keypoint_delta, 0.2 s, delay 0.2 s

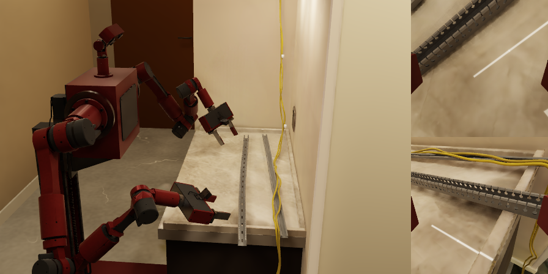R 43 742 1375, 81 39 45, 42 15 -89, 92. L 104 757 2068, 50 84 -21, -66 22 -72, 92. Camera 829, 0 34 94, 100 0 0

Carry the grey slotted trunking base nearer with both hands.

R571485508411524529476504587 L555481460434523551474524479
